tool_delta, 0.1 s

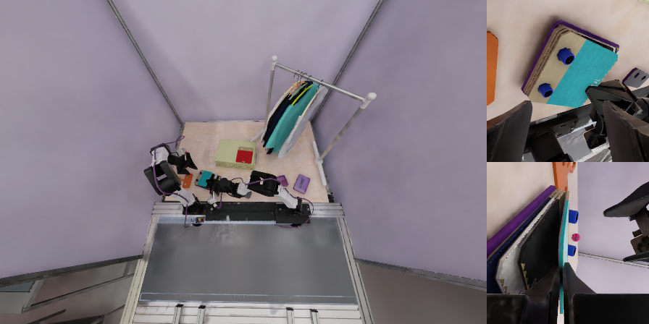R -270 913 338, -95 26 15, -25 -96 8, 4. L -370 854 402, 49 86 14, 82 -51 26, 69. Camera 962, -3 88 47, 100 3 0

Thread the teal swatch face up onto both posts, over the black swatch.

R502526485496500501496 L500500500500500500501
